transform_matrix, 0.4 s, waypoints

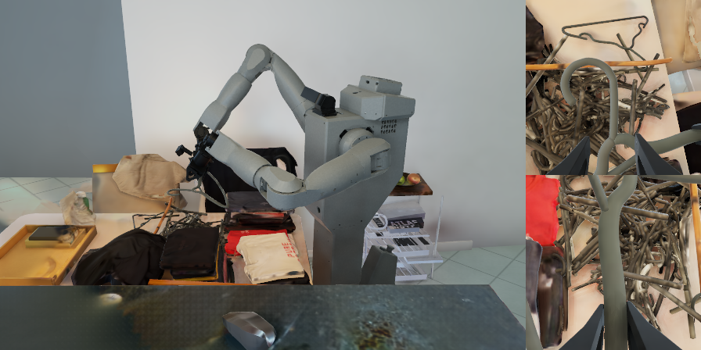R 540 -306 232, 21 53 -82, 92 -38 -1, 18. L 613 -180 298, 40 -47 -79, -49 -83 25, 34. Base. Head -6 64. Camera 984 1616 963, -34 -88 -34, -93 36 0
right matrix: 0.318 0.925 0.210 0.540 0.761 -0.381 0.525 -0.306 0.566 -0.007 -0.825 0.232; gripper: 0.018
left matrix: 0.775 -0.490 0.399 0.613 -0.285 -0.834 -0.472 -0.180 0.564 0.252 -0.786 0.298; gripper: 0.034
base: 0.000 0.000 0.000
head: -0.103 1.109

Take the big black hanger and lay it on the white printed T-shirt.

right matrix: 0.318 0.926 0.203 0.539 0.763 -0.378 0.524 -0.306 0.562 -0.012 -0.827 0.231; gripper: 0.000
left matrix: 0.796 -0.473 0.377 0.623 -0.285 -0.843 -0.457 -0.199 0.534 0.256 -0.806 0.247
